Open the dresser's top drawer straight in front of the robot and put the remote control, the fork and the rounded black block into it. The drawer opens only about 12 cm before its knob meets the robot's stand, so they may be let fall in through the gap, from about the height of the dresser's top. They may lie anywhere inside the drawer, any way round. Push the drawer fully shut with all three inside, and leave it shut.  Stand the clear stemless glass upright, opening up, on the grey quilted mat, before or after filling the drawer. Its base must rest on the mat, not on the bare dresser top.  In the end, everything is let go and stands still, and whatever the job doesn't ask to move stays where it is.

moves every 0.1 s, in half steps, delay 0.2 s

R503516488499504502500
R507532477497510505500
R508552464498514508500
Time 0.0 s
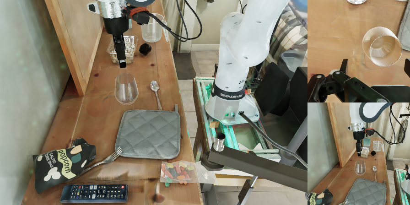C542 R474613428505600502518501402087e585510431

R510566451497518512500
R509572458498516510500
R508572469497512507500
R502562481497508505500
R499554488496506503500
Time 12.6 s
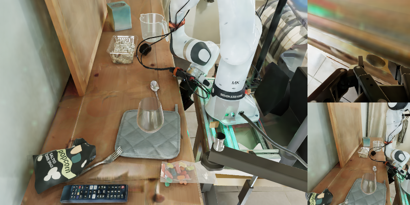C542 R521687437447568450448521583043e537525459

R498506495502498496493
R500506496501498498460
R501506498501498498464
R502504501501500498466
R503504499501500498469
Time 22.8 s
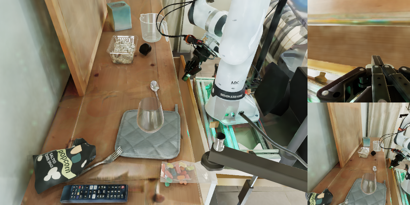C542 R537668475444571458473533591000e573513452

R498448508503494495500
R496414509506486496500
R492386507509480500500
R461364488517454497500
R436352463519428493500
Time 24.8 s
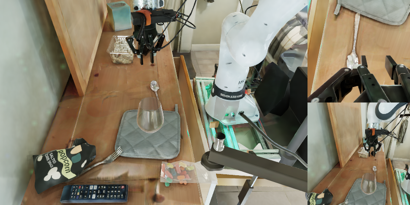C542 R494614427504598480406497467035e607516433

R438518304498422490506
R444524301497426488513
R448528298498430486508
R450532293498430486513
R453534292498432486506
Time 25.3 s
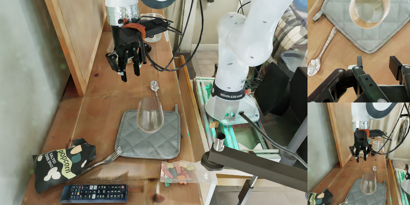C542 R482611398505599489427496432050e591511432

R455536292500432487511
R456538295502430486506
R456540295504430486513
R460544295505430485508
R464560301504432482510
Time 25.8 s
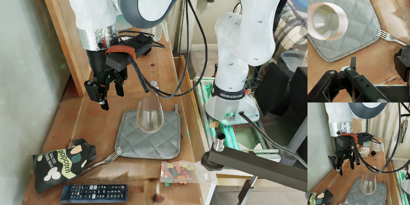C542 R472611367506600494453497412065e570510424

R467576309505436480500
R473598332503442479500
R479614353503450479500
R491616379501458479500
R499612395500462480500
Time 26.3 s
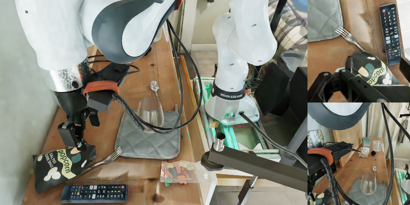C542 R461615339505600498481499402076e549516413

R507596410500468480500
R514582420501470483500
R522566435501474485500
R532556447501478485500
R537548455501480485500
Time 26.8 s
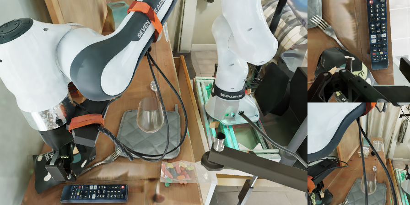C542 R455626328507600499492500400076e536524406

R539546461501480485500
R540546462501480485500
R542548462501482483500
R540546468503486484500
R530538479502490487500
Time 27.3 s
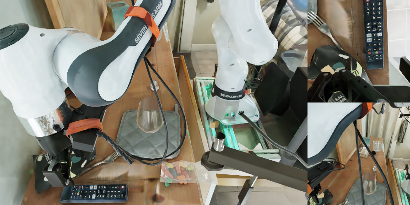C542 R455627325507600499496499400076e534526404

R516524490500494491500
R507510499499498493500
R503498504
R500492504
R500492504
